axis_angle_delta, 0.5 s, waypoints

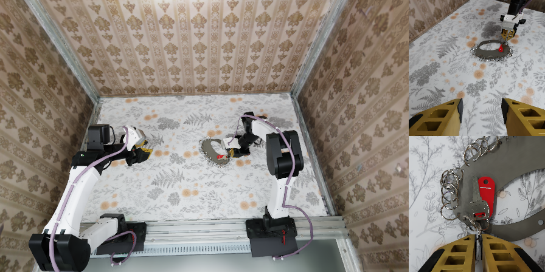R 336 -178 31, -10 46 -88, 98 19 -1, 6. L 268 176 241, 44 -71 -54, -85 -53 1, 40. Camera -148 -39 973, 53 -1 -85, -3 -100 -1

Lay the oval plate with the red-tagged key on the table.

right position: 0.0 0.0 0.0; rotation: -0.54 0.21 0.82 0.2; gripper: 2.0
left position: -0.1 0.0 0.0; rotation: -0.23 -0.25 -0.94 0.5; gripper: 4.0
